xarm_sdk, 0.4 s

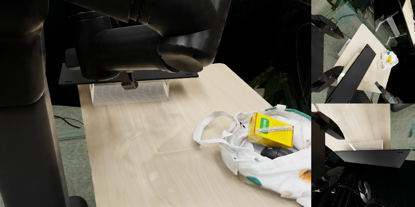R 273 151 159, 40 70 -59, 9 62 78, 94. L 349 463 200, 31 -54 -78, -87 -50 0, 94. Camera 102 -702 553, 23 83 -51, 96 -27 0
right.set_servo_cartesian([273.2, 150.9, 158.6, 127.2, 10.7, 158.4])
right.set_gripper_position(850)
left.set_servo_cartesian([348.8, 463.5, 199.8, -179.9, -38.3, -60.2])
left.set_gripper_position(844)

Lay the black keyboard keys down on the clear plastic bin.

finish()
